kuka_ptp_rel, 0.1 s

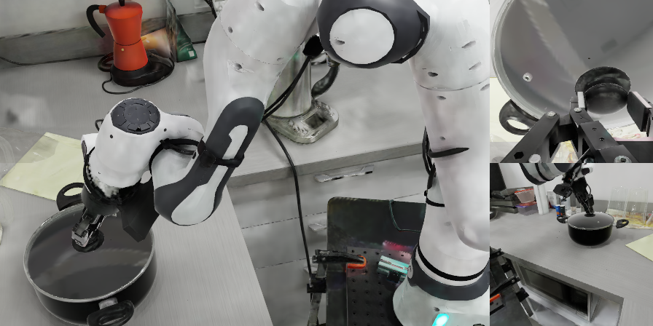R joints 0 21 -6 -129 -28 174 37, 636 -38 160, 40 -10 -91, 25 97 0, 45. Camera 270 659 991, 8 -74 -67, -99 -11 0

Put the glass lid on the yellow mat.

PTP_REL {A1 0.08, A2 -0.02, A3 -0.10, A4 -0.03, A5 -0.02, A6 0.07, A7 0.02}
GRIP(5.5)
